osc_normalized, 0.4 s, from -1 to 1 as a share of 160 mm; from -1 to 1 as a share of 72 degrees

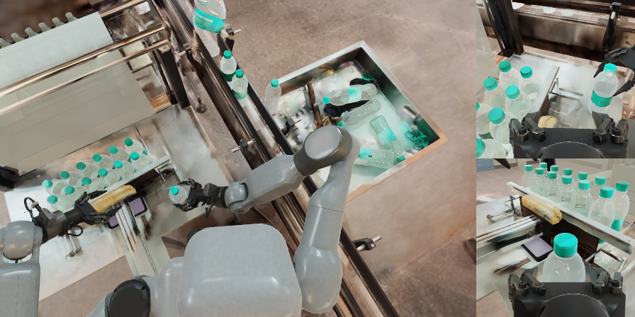R 334 188 147, 21 80 -55, 97 -25 2, 81. L 304 382 268, 51 -52 -69, -72 -69 -1, 83. Camera 66 -44 1214, 35 -2 -94, -8 -100 -1

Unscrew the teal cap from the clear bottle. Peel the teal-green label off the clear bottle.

[-0.053, -0.174, 0.099, -0.009, 0.007, -0.011, -0.99, 0.106, -0.417, -0.018, 0.097, 0.059, -0.324, -0.58]
